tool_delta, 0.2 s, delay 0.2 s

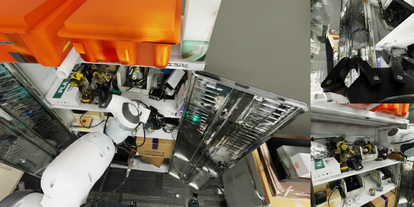R 46 742 456, 72 69 14, -16 -3 99, 55. Camera 1122, 0 79 62, 100 0 0

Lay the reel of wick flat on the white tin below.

R477550548517505511501
